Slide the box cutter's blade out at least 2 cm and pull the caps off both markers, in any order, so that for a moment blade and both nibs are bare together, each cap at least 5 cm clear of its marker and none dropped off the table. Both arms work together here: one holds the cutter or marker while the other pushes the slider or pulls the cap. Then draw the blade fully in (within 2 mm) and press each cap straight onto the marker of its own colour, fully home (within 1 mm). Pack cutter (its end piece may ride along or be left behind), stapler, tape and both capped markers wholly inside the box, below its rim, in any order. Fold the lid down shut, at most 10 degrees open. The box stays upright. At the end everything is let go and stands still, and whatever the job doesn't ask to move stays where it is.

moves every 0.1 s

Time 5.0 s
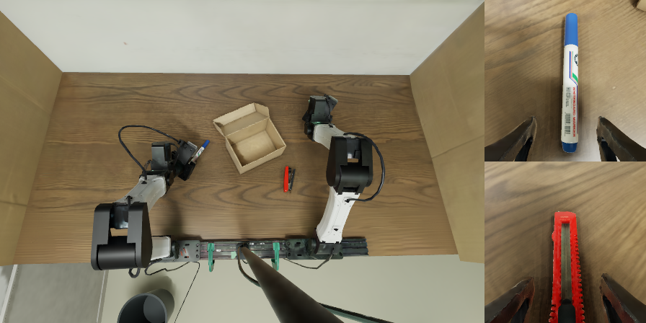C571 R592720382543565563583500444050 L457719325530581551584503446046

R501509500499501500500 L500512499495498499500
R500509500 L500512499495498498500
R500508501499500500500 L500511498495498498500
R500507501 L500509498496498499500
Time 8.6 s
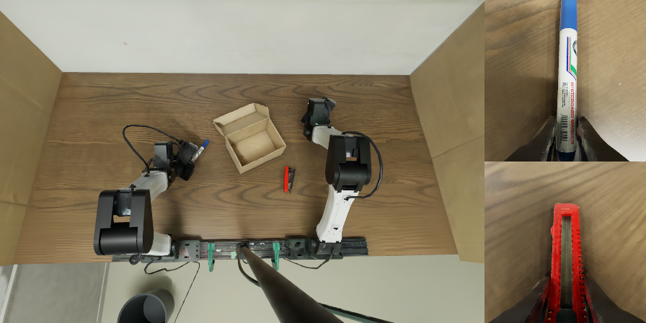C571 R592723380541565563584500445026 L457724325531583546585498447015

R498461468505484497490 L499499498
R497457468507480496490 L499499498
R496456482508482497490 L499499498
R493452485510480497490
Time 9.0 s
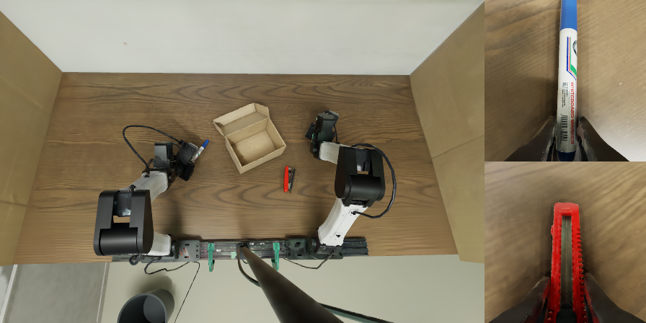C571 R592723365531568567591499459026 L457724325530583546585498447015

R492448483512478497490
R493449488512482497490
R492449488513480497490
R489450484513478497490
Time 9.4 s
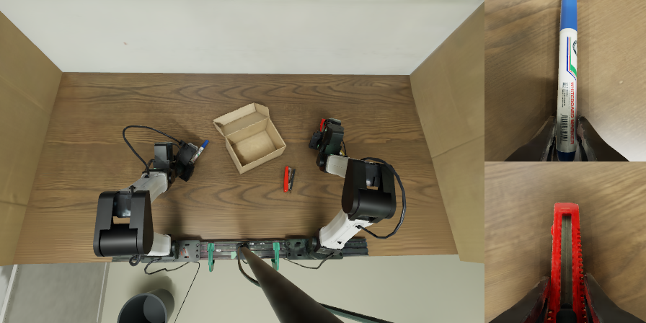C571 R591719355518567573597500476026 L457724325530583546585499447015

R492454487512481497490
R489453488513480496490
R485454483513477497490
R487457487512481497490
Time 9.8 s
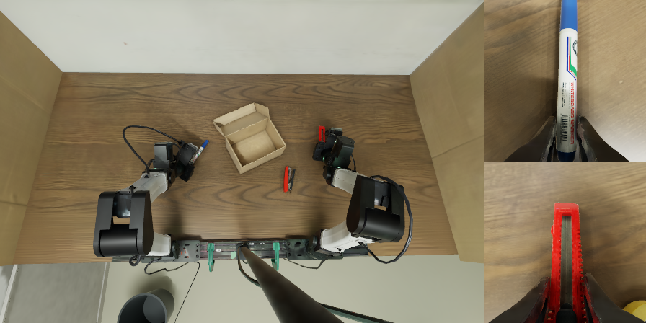C571 R589716345504565576600501494026 L457724324530583546585499447015

R484458486513479497490
R480462481512477497490
R483465483511480497490
R481464484512479496490
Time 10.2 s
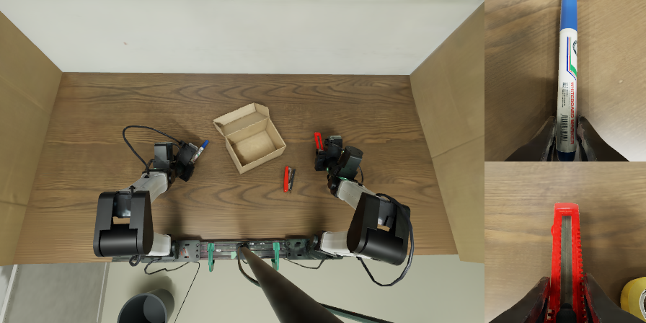C571 R585713336489563577599503512026 L457724324530584546585499447015

R477466480512477496490
R480468483512480496490
R478468483513479496490
R475471480512478496490
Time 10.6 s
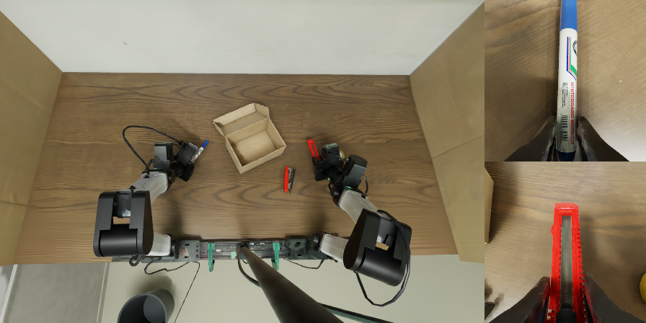C571 R578711327475562574595503530026 L457724324530584546585499447015

R477472482511480496490
R476472483512479496490
R474474480513478496490
R477476482513480496490
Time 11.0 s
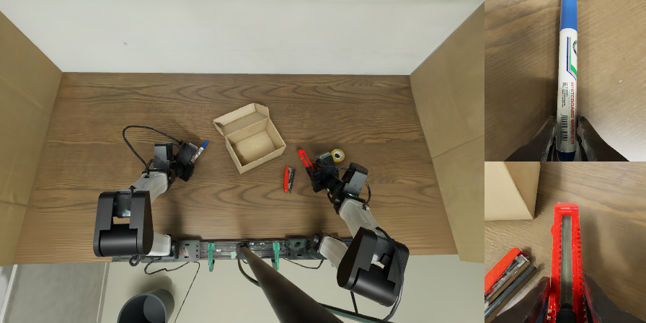C571 R571711317460562568588505547026 L457724324530584546585499447015

R474476482513479496490 L501494501503500500490
R472477481513477496490 L501488501505500500490
R476478484513480496490 L501487501505500500490
R473480486514479496490 L503482498506504499490
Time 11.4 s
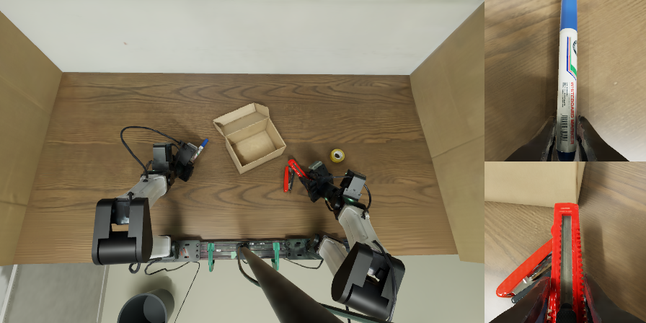C571 R563710309448561560578504563026 L457721324530582550585501447015

R468482484514477496490 L506479492506508499490
R472483487513480496490 L507481491505509499490
R469484488513479496490 L509485489504513499490
R465486488512478497490 L511491483501516499490
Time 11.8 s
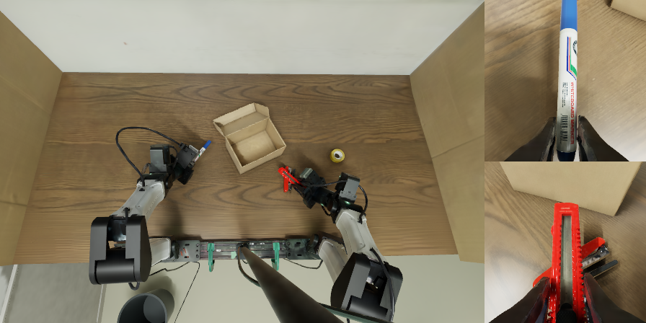C571 R555710302438560551564501577026 L459716320535580548579503439015

R469488490511481498490 L510493485500515499490
R467489491510481498490 L511491486502517499490
R463490491510480498490 L512490486502519499490
R467490494510483499490 L510489490503517499490
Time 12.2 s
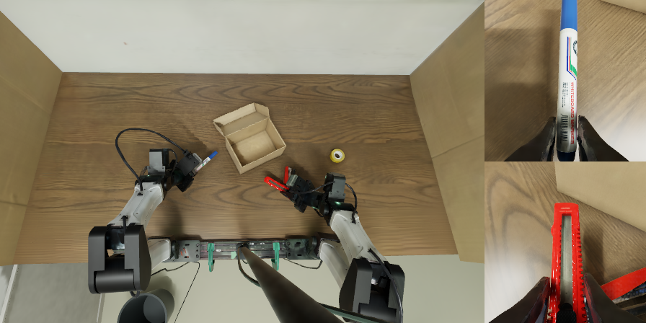C571 R543711296429559537545499589026 L462715312542582538568499426015

R467492497509484499490 L511486492504517499490
R463494498508484499490 L511484493504518499490
R466495498506486499490 L511482497505516499490
R466496498505486499490 L512480499507518498490
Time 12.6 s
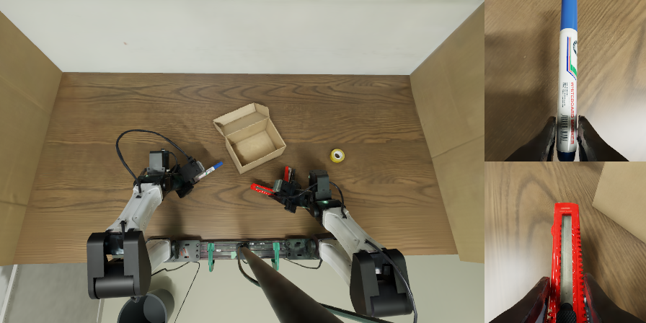C571 R533712294424559526529495596026 L465715305547583529557496418015

R462496500506485499490 L513480497506519498490
R464493503507486500490 L513481498506518498490
R462491507507486500490 L514481498507519499490
R460489510508486501490 L515481496507519499490
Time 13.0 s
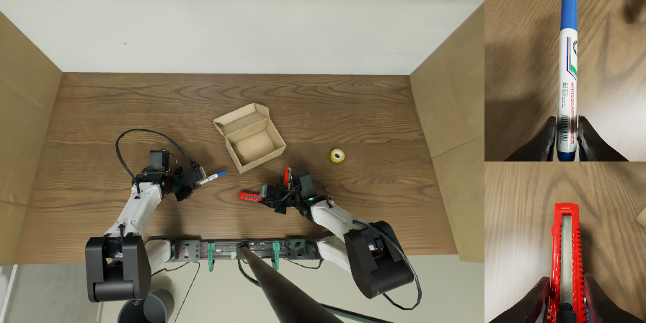C571 R522718289422562508509497600026 L467712299552583518541495409015

R461488510508487502490 L515482497506518498490
R472492511506492502490 L515482496506518498490
R481494513504496501490 L515483496506518498490
R486495514503498501490 L514484496506518498490
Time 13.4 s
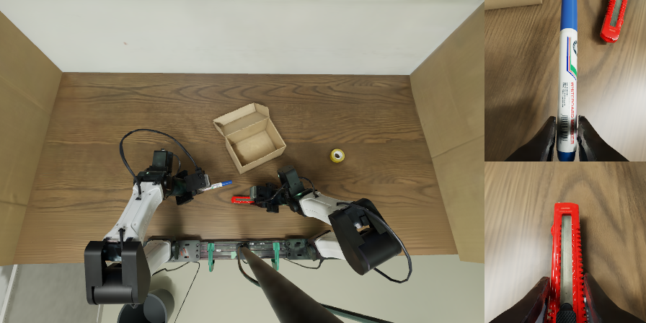C571 R516721288424564500499500600026 L470710294554584510526494404015

R487489515505499502490 L511485502506513498490
R488487515505499503490 L510486504506511498490
R488486515506499503490 L510487503505510498490
R489487514505499503490 L510487503504509498490
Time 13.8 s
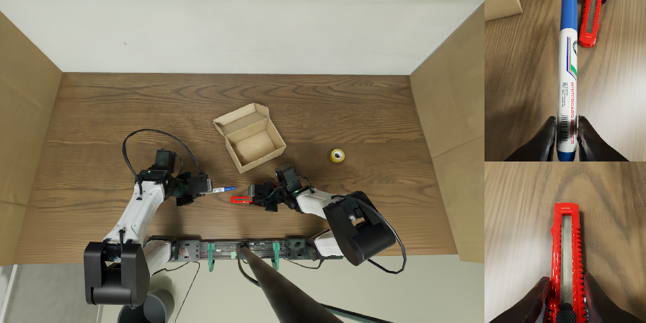C571 R515724288425566497499503600026 L472708291555584504515496401015

R490490512504499502490 L510487503504509498490
R491492511504499502490 L509487503504508497490
R492494510503500501490 L509488503504508497490
R494496509503500500490 L509488504504507497490
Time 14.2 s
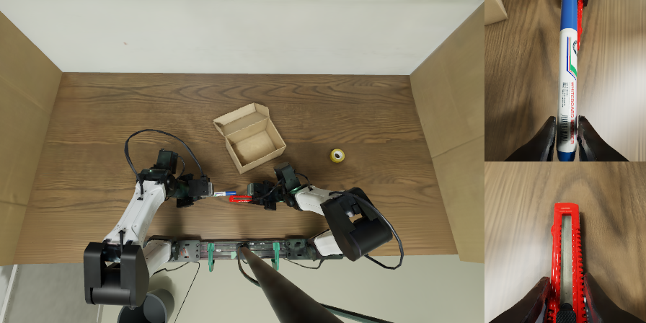C571 R514723289423564495498505600026 L473707288555584499506495400015

R495496509504501499490 L508489507504505498490
R497496508504501499490 L507489509504503497490
R497496507505501499490 L506490509504502497490
R497496508505501499490 L506490509504502497490
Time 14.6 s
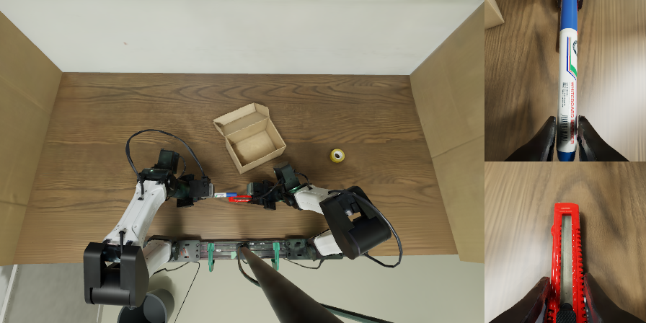C571 R513723289423564494497505600026 L474707288555584499504496400015

R497496507504501499490 L506490509503501498490
R497496507504501499490 L506491509503501498490
R498496507504501499490 L505493507502501498490
R498496507505501498490 L503496503
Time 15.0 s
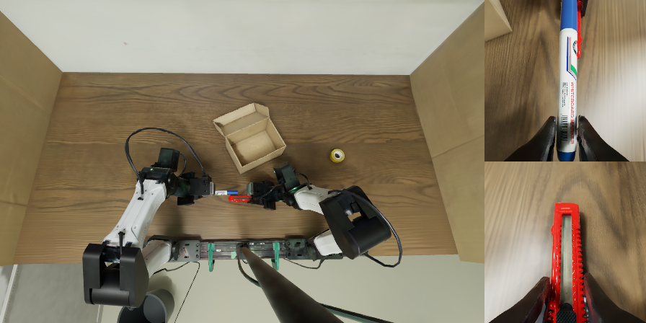C571 R513723289423563494497505600026 L475705290556583500502499400015

R498496508505501498490 L502498502
R498496508505501498490
R497496507504501499490
R497496507504501499490
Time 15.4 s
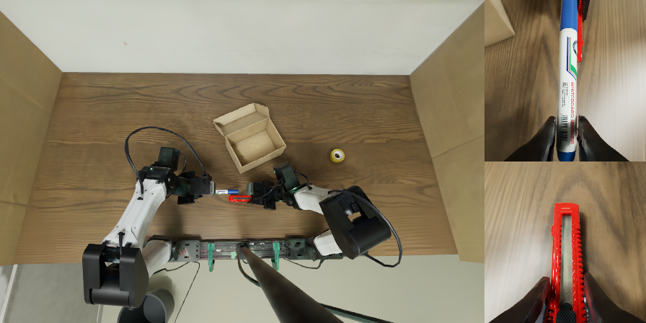C571 R513723289423563495497505600026 L475704291557582501502500400015

R497496507504501499490
R497496507504501499490
R497496507504501499490
R498496507504501499490
R498496507504501499490
R497496507504501499490
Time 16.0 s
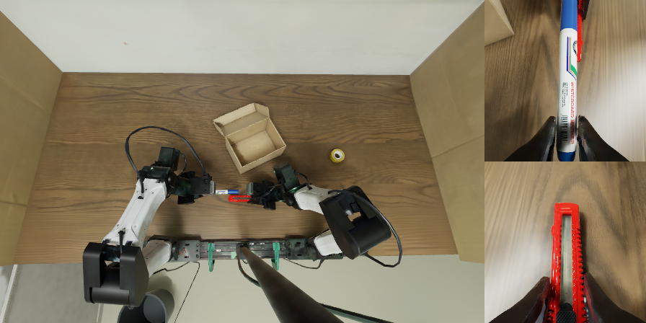C571 R513723289423564495497505600026 L475704291557582500502499400015

R499498504504501499520
R501500500504501499520
R501500499504501499517
hold
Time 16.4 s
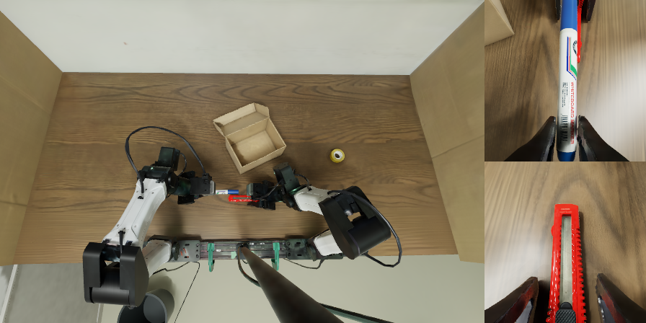C571 R513724290423564497498502600044 L475704291557582500502499400015

R500487499506500502500
R500476500510501504500
R505463502513501505500
R506451506514500506500
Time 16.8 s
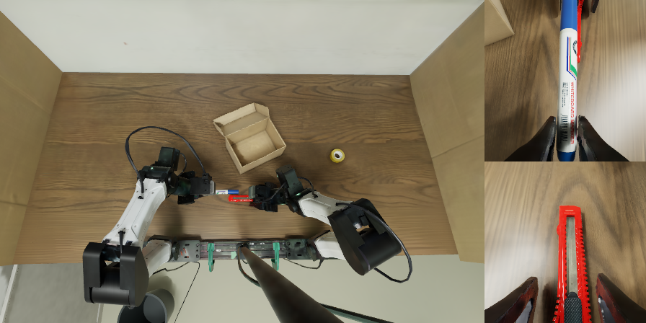C571 R515720288424565501499497600045 L475704291557582500502499400015

R512448509512499506500 L509508500
R516449513512498505500 L519515500
R511451516513497506500 L520518497
R501459516514495508500 L520524490494496501490
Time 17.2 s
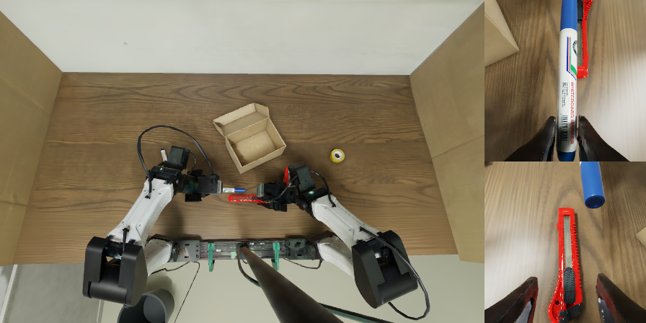C571 R522711288425566504502496600045 L481705293558582502498504400015

R496470512512495508500 L520526489493496502490
R494478507509496506500 L519525489493495502490
R494479506507497506500 L515520489493495503490
R494479506506498506500 L511516490494495503490
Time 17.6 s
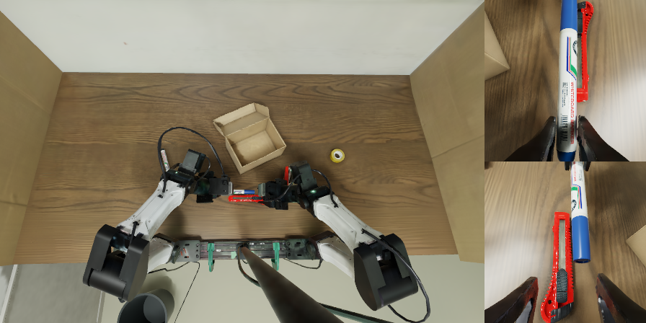C571 R522709290424564505499491600045 L491710293558581501498502400015

R494479506506498506500 L508513492495495503490
R495482506505498505500 L505512492496496503490
R497489503503499503500 L503511493496496503490
R499495501 L502511494497497503490
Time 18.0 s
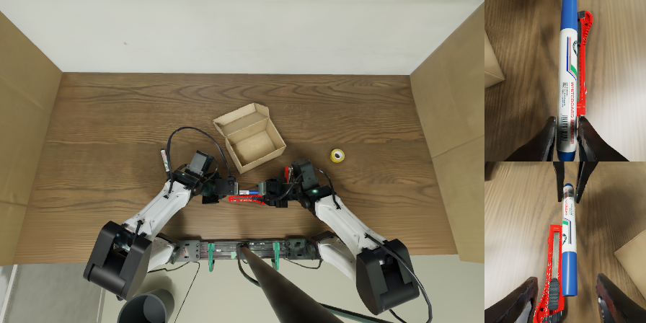C571 R520704291421561507498486599045 L495710292558581500500500400015

L502511495497497503490
L503510495498497503490
L502509496498497502490
L499508497499497502490
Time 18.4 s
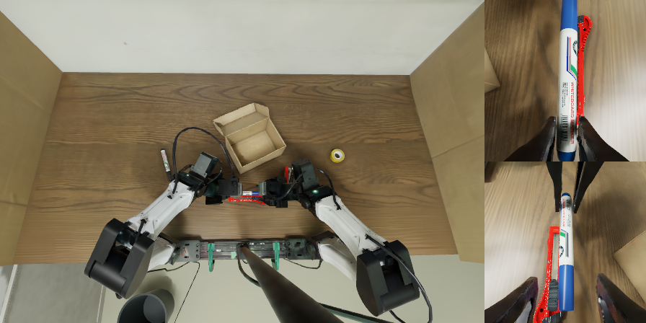C571 R520704291420560507498486599045 L497711291558582500500499400015

L496508497499498502490
L495508497499498502490
L495508497
L495508497
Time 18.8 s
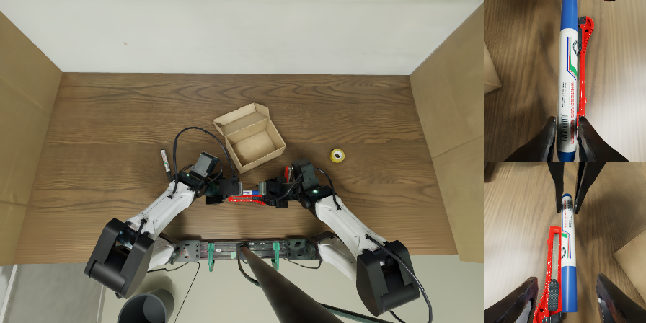C571 R520704291420560507498486599045 L497711292558582500501499400015

L495508496498499502490
L496506496
L498504498
L498502499
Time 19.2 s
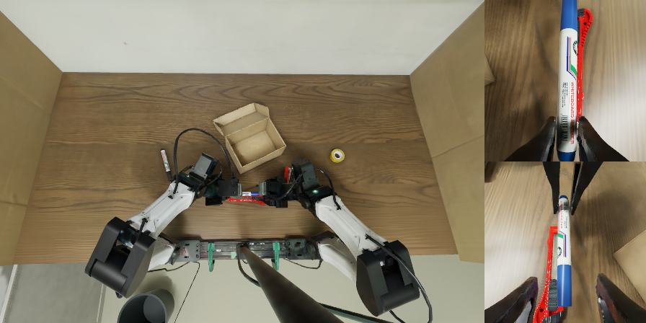C571 R520704291420560507498486599045 L496713291556583499502498400015

hold
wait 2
R496507501498500499500
R492512502495500499500
R493512501495501499500
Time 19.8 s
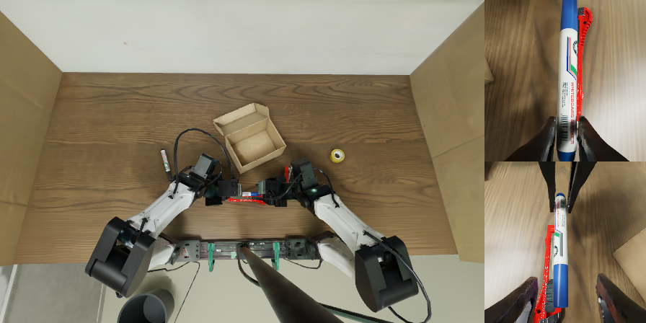C571 R520705292421561507499487599045 L496713290556583499502498400015

R495513499493501498500
R496513499493500498500
R496515499492500497500
R496509500495500498500
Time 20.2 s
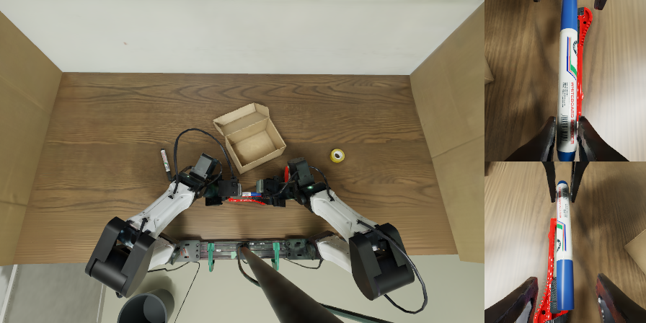C571 R520709292422563503499495600045 L496713290556583499502498400015

R495507500497500499500
R496508500496499499500
R496510499495499498500
R496510499495499498500
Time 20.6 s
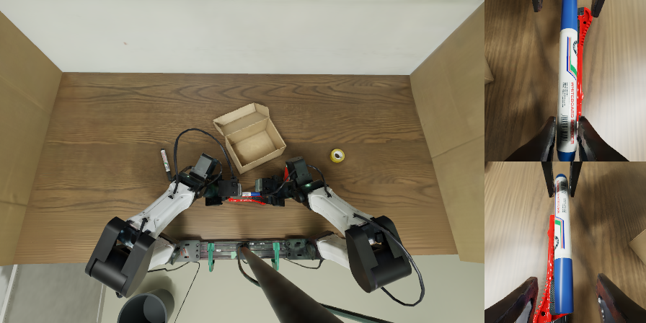C571 R519711292423564501500498600045 L496713290556583499502498400015

R497508499496499499500
R497506498497499499500
R497504498
R497502499
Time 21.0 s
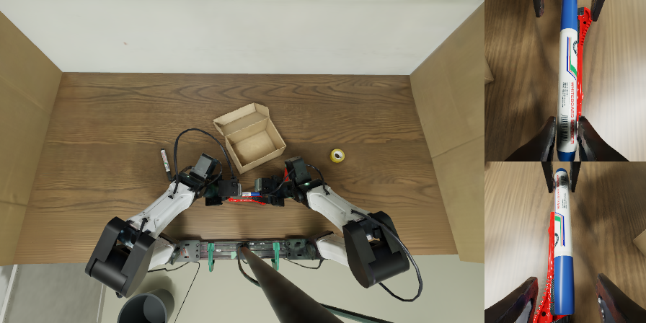C571 R519713292424565500499500600045 L496713290556583499502498400015

R497502499
R497502499
R497502498
R498502499
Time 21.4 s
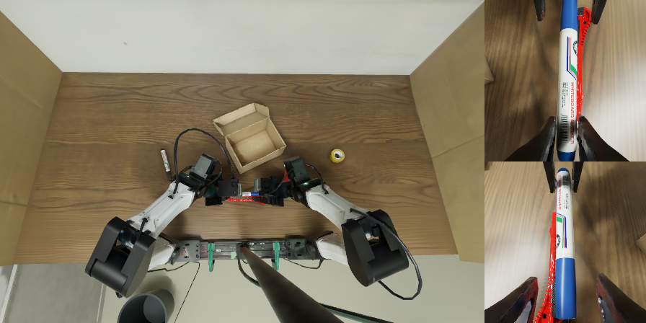C571 R519713292424565498498501600045 L496713290556583499502498400015

hold
hold
hold
hold
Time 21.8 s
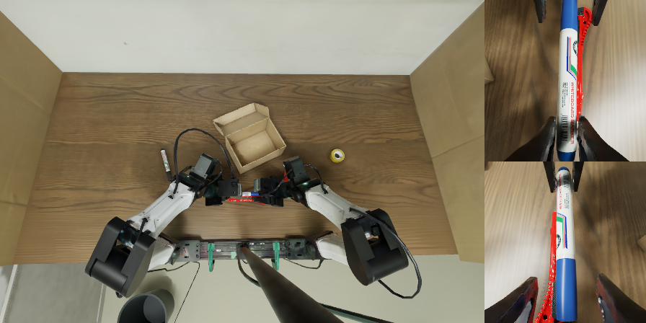C571 R519713292424565498499501600045 L496713290556583499502498400015

hold
R500500500500500500460
R500500499500500500460
R500500499500500500478
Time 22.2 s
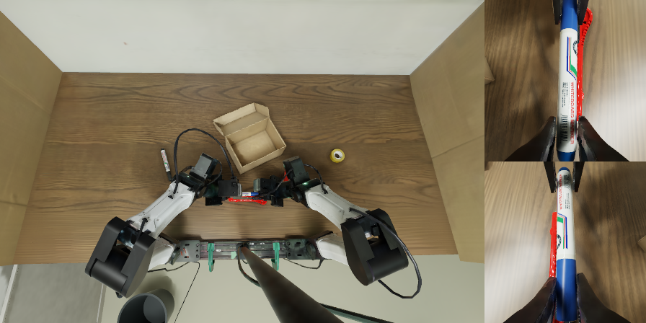C571 R519713292424565498499501600015 L496713291556583499502498400015

R500500500500500500485
R500500500500500500485
R500500500500500500485
R503502501500501499490 L497502501500499502490
R506505502500502497490 L493505502501497504490
R507506502500503496490 L491507502501497505490
R509508502500504495490 L488508502501496507490
R510509503500504494490 L486510503501496508490
R511511503500504493490 L483511503501495509490
R512511502500504493490 L482512503501495510490
R513512503500505493490 L482513503501495510490
R514511502500504493490 L481512503501495509490
R515510502500504494490 L480511503501496509490
R519507501500503495490 L478508502501497507490
R523505501499502497490 L475505502501498505490
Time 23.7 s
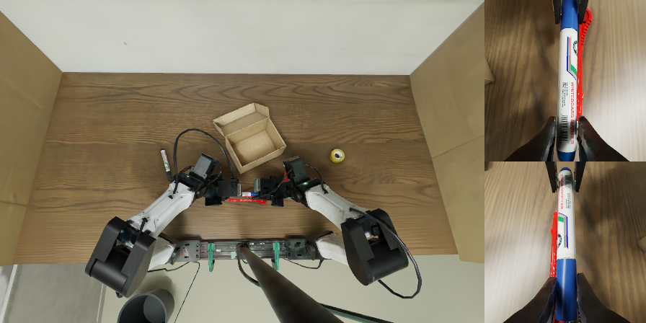C571 R519713291424565497498502600015 L496713290557582499501498400015

R527502501500501498490 L471502501501498503490
R528500502502500500490 L470500501502499501490
R521496501504497503490 L478495503504502499490
R517493501505496504490 L483492504505503497490
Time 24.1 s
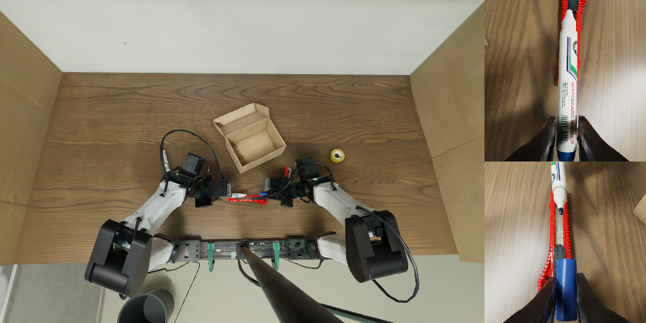C571 R528714292426567498502504600015 L487715289554584497505493400015

R511495496508496504490 L490491496509505496490
R506497493511496504490 L496491488513506496490
R504500485515497503490 L499498475514511497490
R505502480517498503490 L500506470515514498490
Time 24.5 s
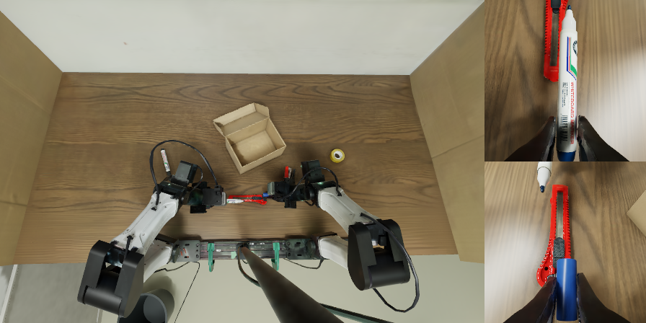C571 R531714290424565505499491600015 L484714283557582501498502400015

R505503480513499503490 L501509472512514499490
R506505479514500502490 L501510475512516498490
R507507477517500502490 L502510479512518497490
R508508474520500502490 L502511485506514498490
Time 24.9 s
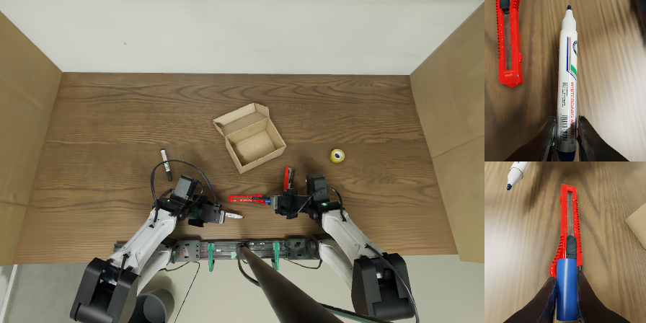C571 R532714285423561518499470595015 L484719274559581499483511402015

R508509475521499501490 L503511494500509500490
R509508476520498500490 L503511500496505502490
R507506484513498500490 L502506501497503502490
R503505490506497500490 L503499506
